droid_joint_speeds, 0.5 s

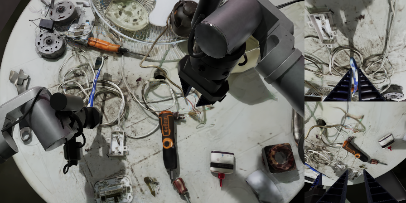R joints -98 -38 66 -63 -101 96 -2, 423 -60 234, -10 8 -99, -62 -79 0, 34. L joints -42 64 -42 -112 59 73 -143, 402 219 82, 22 -11 -97, 2 99 -10, 14. Camera 174 23 979, 30 2 -95, 6 -100 0

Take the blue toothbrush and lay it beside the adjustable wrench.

[0.00, 0.00, 0.00, 0.00, 0.00, 0.00, 0.00, 0.66, 0.67, 0.39, 0.35, -0.06, -0.23, -0.26, -0.16, 1.00]
